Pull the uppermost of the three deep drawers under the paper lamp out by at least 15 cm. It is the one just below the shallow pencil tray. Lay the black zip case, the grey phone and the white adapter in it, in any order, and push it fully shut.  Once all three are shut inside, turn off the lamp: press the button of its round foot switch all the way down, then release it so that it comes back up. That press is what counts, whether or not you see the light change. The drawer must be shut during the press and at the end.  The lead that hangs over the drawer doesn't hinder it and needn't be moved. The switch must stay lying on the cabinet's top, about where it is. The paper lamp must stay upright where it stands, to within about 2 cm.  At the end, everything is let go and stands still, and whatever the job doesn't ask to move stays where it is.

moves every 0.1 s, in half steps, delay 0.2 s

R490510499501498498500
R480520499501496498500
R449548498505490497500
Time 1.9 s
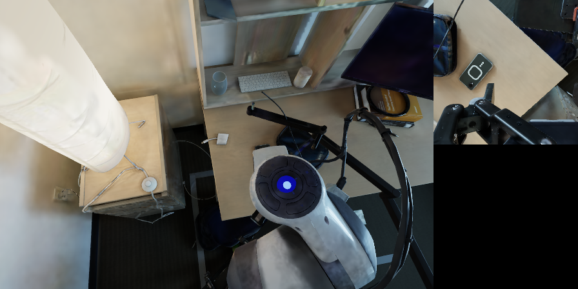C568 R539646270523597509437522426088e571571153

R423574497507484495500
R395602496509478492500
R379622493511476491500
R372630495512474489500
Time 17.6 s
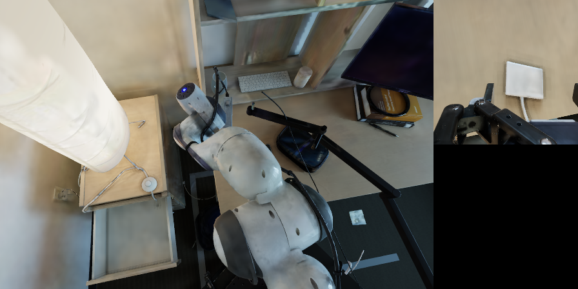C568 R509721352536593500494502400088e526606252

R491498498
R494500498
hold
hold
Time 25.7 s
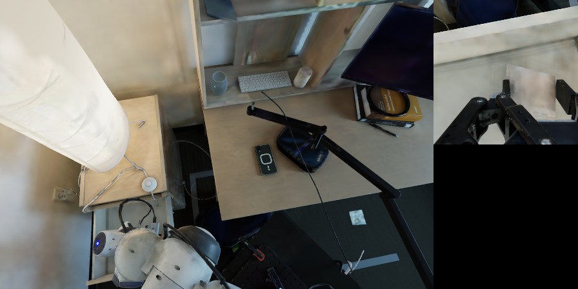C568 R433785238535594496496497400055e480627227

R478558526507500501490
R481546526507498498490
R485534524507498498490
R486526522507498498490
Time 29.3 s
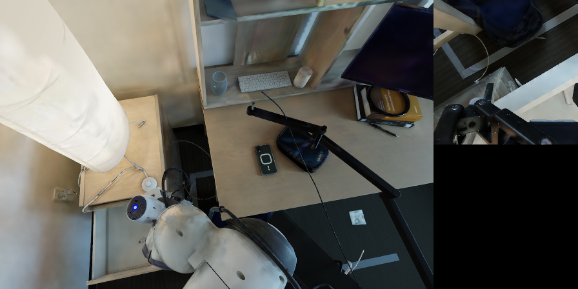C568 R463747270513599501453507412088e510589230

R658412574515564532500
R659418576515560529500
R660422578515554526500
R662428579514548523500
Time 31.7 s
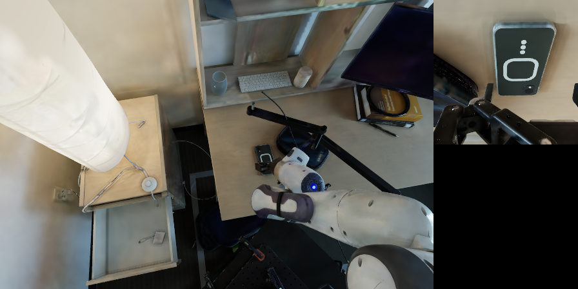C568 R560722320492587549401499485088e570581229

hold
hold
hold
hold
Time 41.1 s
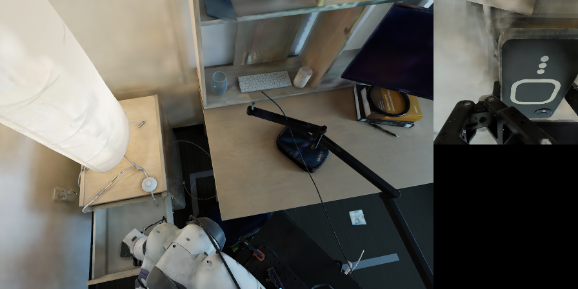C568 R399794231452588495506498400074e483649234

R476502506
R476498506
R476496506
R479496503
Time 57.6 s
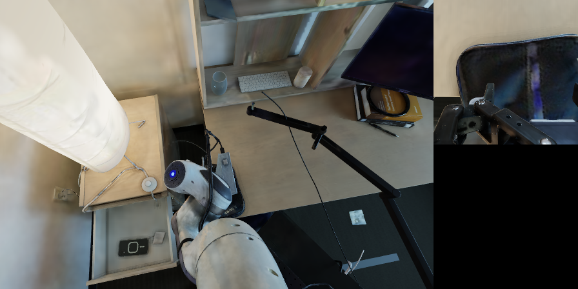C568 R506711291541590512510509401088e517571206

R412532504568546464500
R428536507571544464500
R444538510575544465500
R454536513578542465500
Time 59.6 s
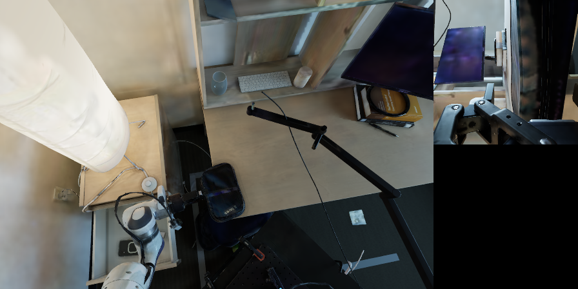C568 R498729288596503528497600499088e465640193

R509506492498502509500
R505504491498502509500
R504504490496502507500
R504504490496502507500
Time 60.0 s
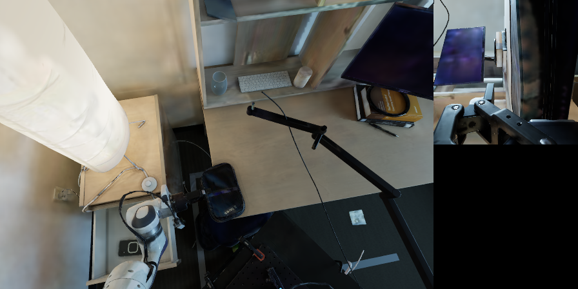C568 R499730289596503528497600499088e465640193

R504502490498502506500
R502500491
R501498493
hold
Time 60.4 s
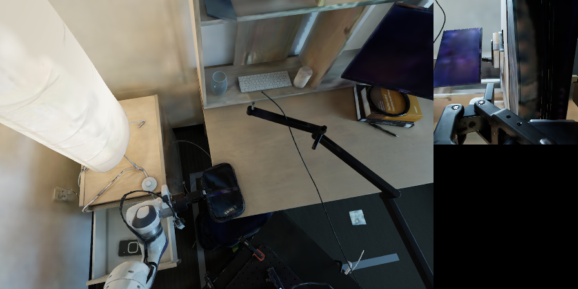C568 R500731288596506527494600499088e465639192

hold
hold
hold
hold
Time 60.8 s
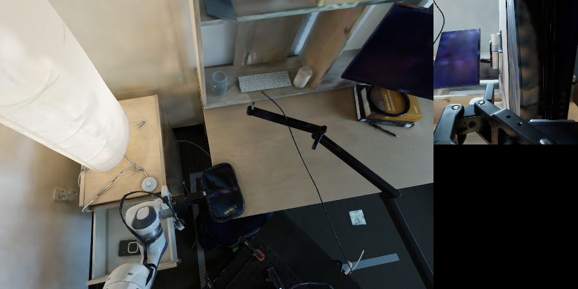C568 R500730287596507527493600499088e465638191

hold
hold
hold
hold
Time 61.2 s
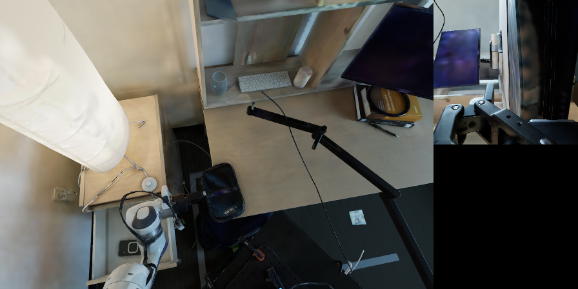C568 R500730287596507527494600498088e465638191

hold
R500502503500500500460
R500502503500500500460
R500502503500500500460
R500502503500500500460
R500502503500500500460
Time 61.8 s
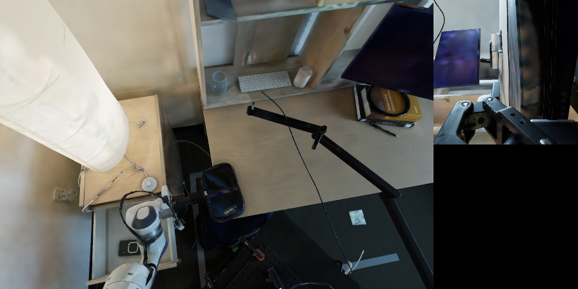C568 R500730287596507527494600498066e465638191

R499502502500500500460
R500500503500500500460
R502500501500500500460
R502500501500500500460
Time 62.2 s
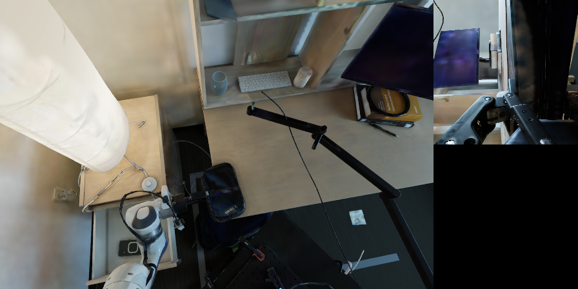C568 R500730287596507527493600498043e465638191

R502500501500500500460
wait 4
R500488500500500497490
R500476500501500496490
R494452498502498491490
R492428493503496487490
R471424475502484489490
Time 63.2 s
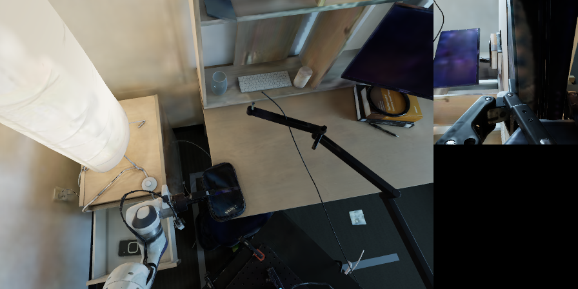C568 R500729288596507527493600498042e465638190

R453424459498472490490
R420442431494452495490
R397460411490436502490
R382474395486426507490e534386357
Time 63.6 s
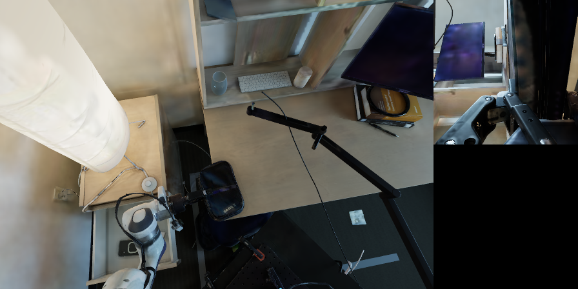C568 R494725286593505536495600497042e466634183

R377484386485420508490e548382365
R378492387484420510490
R379496395481422513490
R378502405481424513490
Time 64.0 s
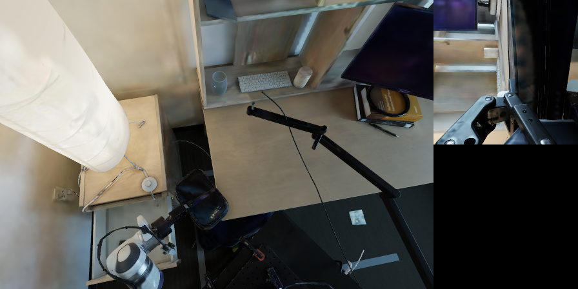C568 R473726272571512569495599487042e469624165

R377506412481424513490
R374514423481426510490
R370522430479428509490
R367534451481434507490e515484479
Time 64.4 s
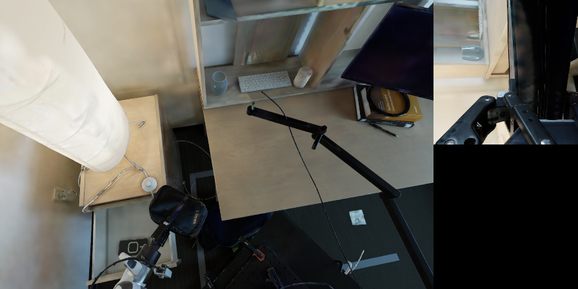C568 R451730259537525589497597474042e475617152

R366540469480438504490e500506494
R369552487483446501490
R365562500486452501490
R370576509489460504490
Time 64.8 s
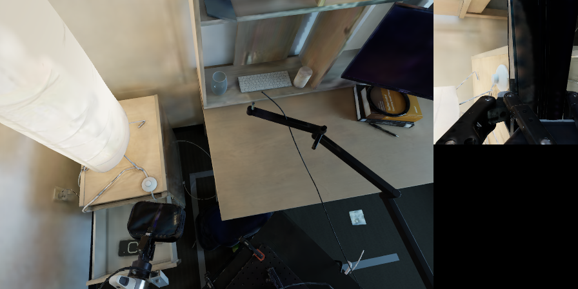C568 R431739251506538592505592461042e476617149

R375586513490464505490
R386596515492474506490
R396602513495480509490
R412600525498488509490
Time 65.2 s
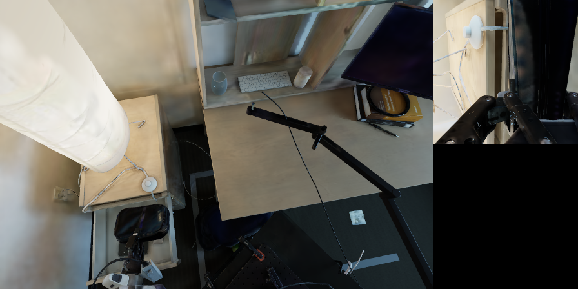C568 R415751252490547588511588454042e472625153

R426596534498492509490e469598560
R441584550499496507490
R451572563500496506490
R460556568
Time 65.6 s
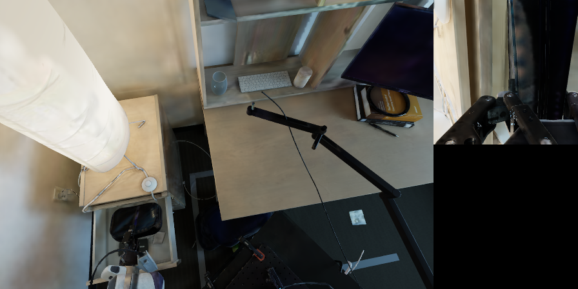C568 R406765256486549586510587452042e468638160

R464544566503496503490
R468536549503494503490
R469530536504494501490
R472524523503492500490e497526537
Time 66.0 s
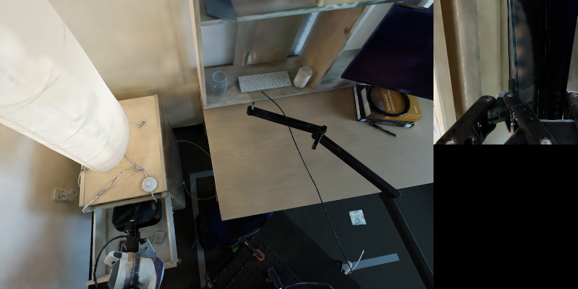C568 R404772267487550586507587451042e466647169

R474518517503492500490e497520534
R479510509503494500490
R483502504
R486498498504496501490
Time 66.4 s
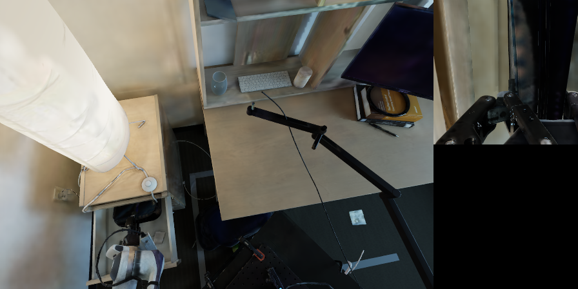C568 R402776271485551585508586450042e465651174

R487496494506496500490
R487496494506496500490
R490496496
R496496499
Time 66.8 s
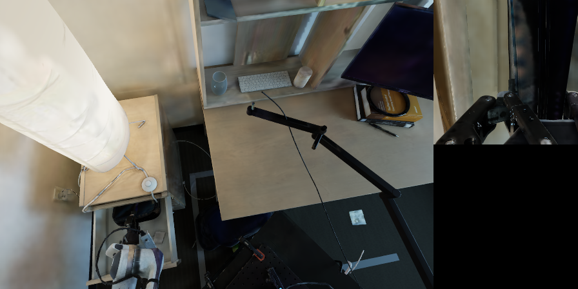C568 R401776270484550585509587451042e465651175

hold
R502500504
hold
hold
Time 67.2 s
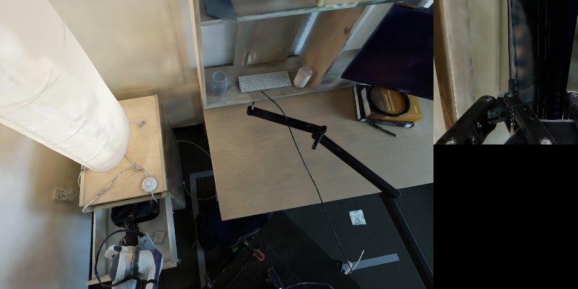C568 R400776270484549586509587452042e465651175

hold
hold
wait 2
R500512503493500499540
R500524506486500498540
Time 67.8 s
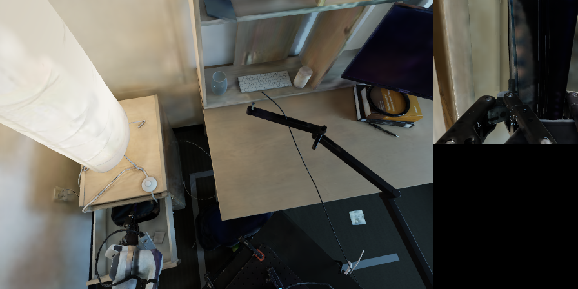C568 R400776270484549586509587452042e465651176

R499540507477500496540
R499554507468500494538
R502550489467498492529
R505538470467498492521e498474554
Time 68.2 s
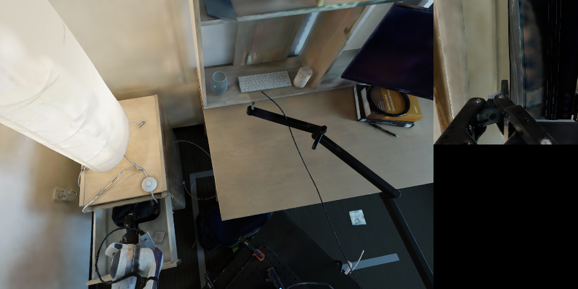C568 R400780272485555582509584446071e465652180

R506524450470498492512e498462533
R506512431471498494500
R510496421474496493500
R518488418474498493500
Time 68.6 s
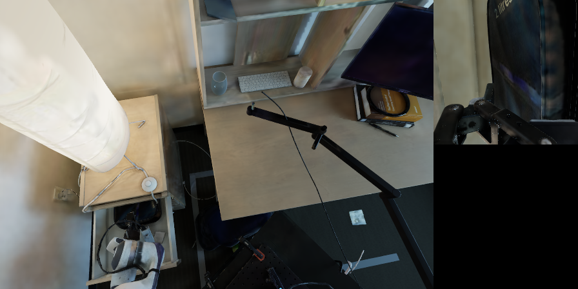C568 R400785269486563576510577437088e465650185

R527454420478498492500
R533422422481498491500
R541392416482498493500
R548372404481498494500
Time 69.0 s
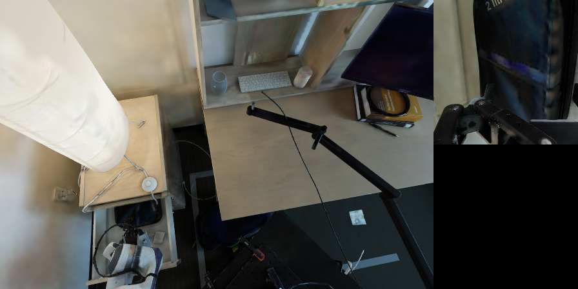C568 R399781261486569571511573432088e465642184

R562374376477496502500
R572382353472494511500
R582402338472496518500
R589420333472498520500e557386391
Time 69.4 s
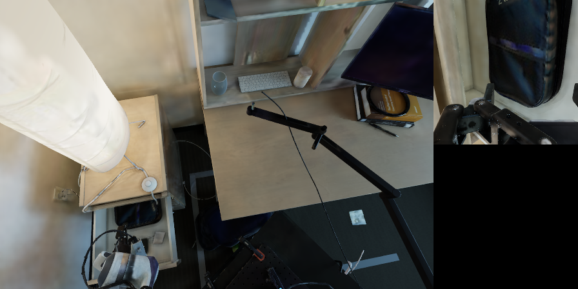C568 R399764248481573566511568428088e467626177

R586444336475500520500e556406405
R579460344477502517500
R574488344480506511500
R569510343483508507500
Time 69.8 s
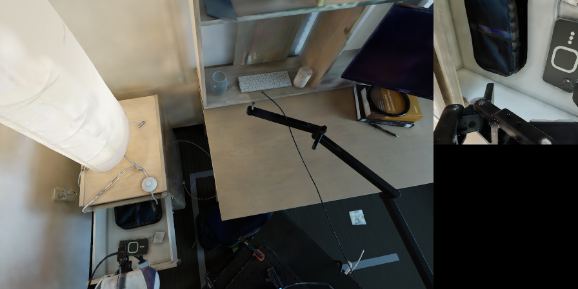C568 R406755225469576557506561421088e473613164

R562546358491510498500
R556574374501512490500e508518457
R547590409506514484500e491540477
R541600437510512479500
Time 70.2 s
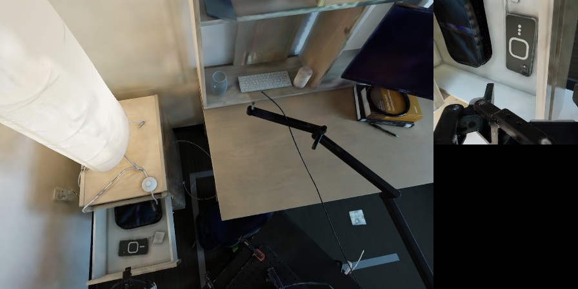C568 R412761201469578555501558418088e477611155

R530604465511512475500
R517606480509512474500
R509608487509510474500
R505610488509510474500
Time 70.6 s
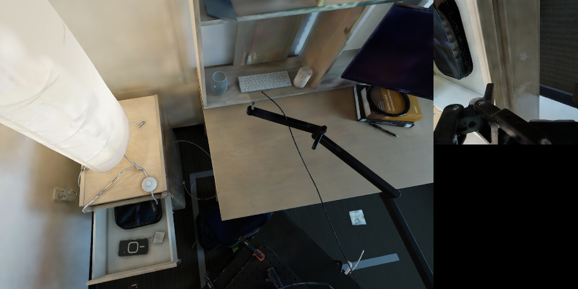C568 R415771194478576561502563422088e475618153

R497606500508510475500
R492600509507508477500
R488578516504506483500
R489558522500504487500
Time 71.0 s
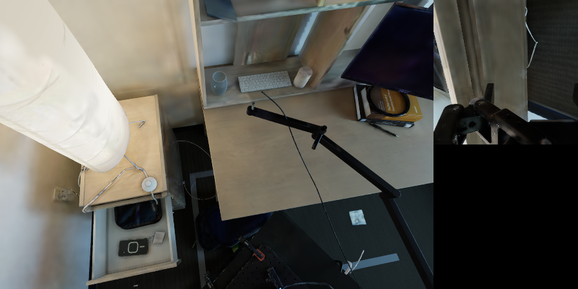C568 R414783194488573567505568427088e471629156

R495538524498504490500
R500526524497502492500
R505520531495502493500
R508518536495502493500
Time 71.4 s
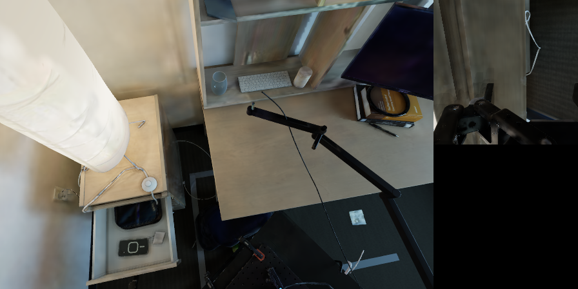C568 R411788199491572568506569428088e468636159

R504518559497500495500
R500518585497498495500
R494518620498496496500
R491518645500494494500
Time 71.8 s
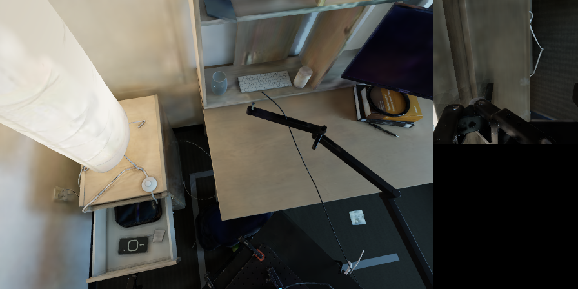C568 R410788204492572568505569428088e467637162

R489518660500492494500
R486518665500492494500
R488518664500492497500
R487518658500492497500
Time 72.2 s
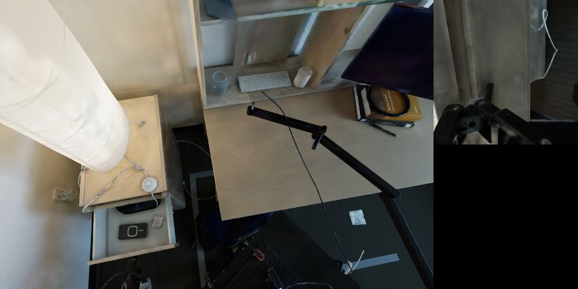C568 R406788227491572569507570429088e466640171

R486520654500492497500
R484520650500492497500
R483520636498492496500
R484522626498490496500
